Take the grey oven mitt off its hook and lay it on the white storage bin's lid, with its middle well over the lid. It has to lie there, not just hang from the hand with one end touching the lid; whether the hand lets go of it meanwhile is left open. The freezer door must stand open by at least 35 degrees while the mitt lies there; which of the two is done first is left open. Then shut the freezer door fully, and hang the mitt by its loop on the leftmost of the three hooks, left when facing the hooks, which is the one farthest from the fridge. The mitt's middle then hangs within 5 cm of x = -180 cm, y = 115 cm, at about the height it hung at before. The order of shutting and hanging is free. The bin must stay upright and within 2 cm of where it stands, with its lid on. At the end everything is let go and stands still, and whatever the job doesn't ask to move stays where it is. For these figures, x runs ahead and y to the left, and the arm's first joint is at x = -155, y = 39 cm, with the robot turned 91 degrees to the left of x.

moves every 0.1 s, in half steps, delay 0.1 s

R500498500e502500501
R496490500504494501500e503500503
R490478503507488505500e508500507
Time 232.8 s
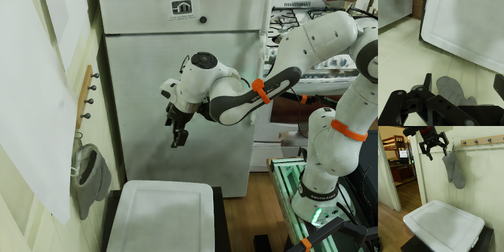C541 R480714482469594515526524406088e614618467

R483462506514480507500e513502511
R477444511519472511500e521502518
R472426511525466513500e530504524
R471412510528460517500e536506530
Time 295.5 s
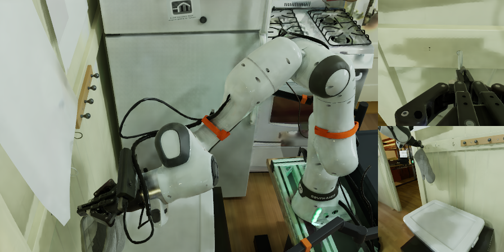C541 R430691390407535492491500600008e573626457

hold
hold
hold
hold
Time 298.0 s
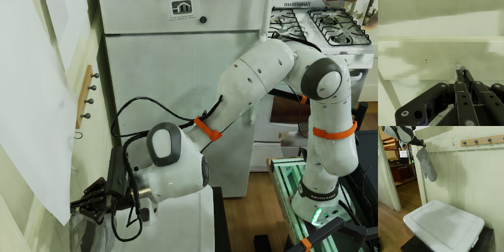C541 R423689390406533493493501600008e569629457

R469508493
R469508493
R469510493
R472510494
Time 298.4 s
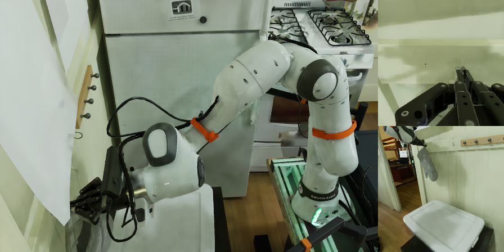C541 R421689390406533493493501600008e567630457

R477516494
R481522495
R482520496
R484522496
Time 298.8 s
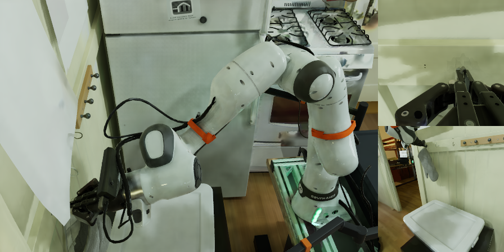C541 R419690390406533493493501600008e565631457

R484524496
R486522497
R488524498500500500493
R488524498497500503493
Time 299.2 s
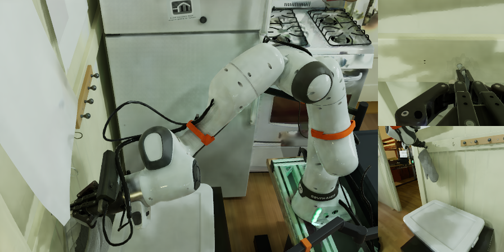C541 R419693390406534493492500600008e564632457

R491522497
R492524497493500506493
R496526499491500507493
R499526497491500507493
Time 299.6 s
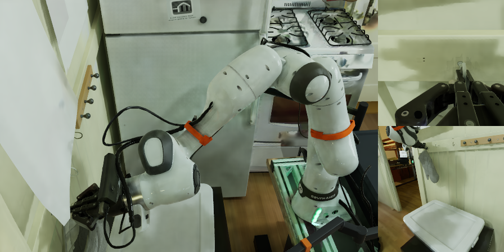C541 R418695390405531492492502600008e563632456

R503526499492500505493
R503522499492502505493
R503518499494502504493
R501514498
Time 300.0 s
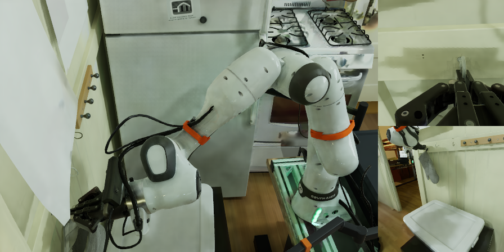C541 R418697390404526491492506600008e562633456

R501512498
R501512498
R500512500
R500510500
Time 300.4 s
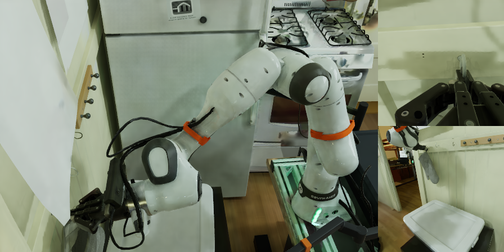C541 R418697390404525491492507599008e562633456

R498508499
R497504501
hold
hold
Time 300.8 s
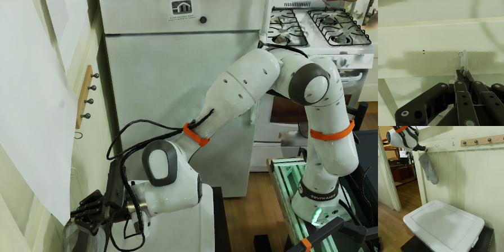C541 R418699389404526491493507600008e562633456

hold
hold
hold
hold
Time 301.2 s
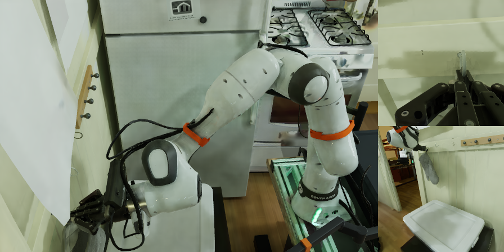C541 R418699390404526491493507600008e562633456

hold
R501500498501498498529
R500500500501498498529
R500500500501498498527
R501500498501498498517
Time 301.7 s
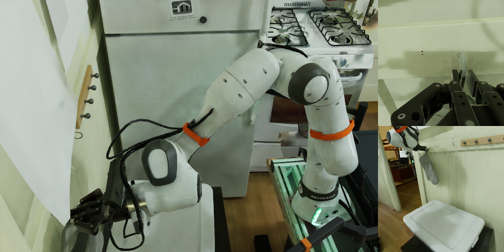C541 R418698390404526491493507600024e562633456

R501502498501498498508
hold
hold
hold
